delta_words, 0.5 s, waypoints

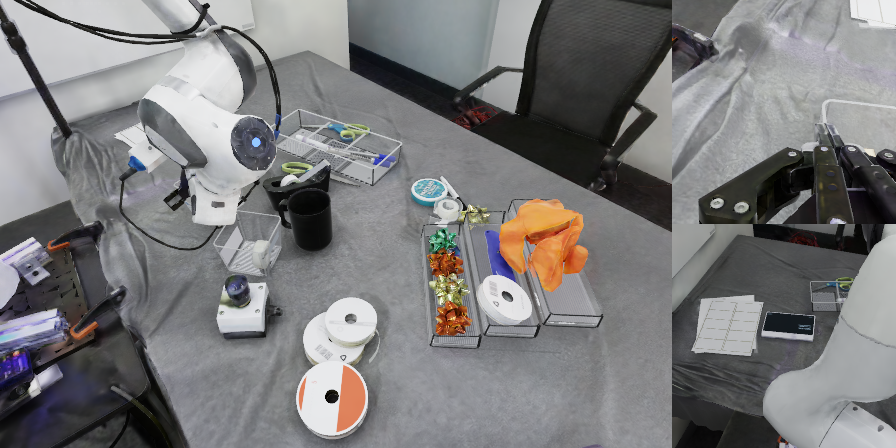R -325 495 654, -60 60 53, 58 -12 80, 3. Camera 611, -4 68 74, 100 6 0

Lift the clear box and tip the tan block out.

R left 26 up 33 away 93 tipnear 26 cw 7 tipright 28 close 3
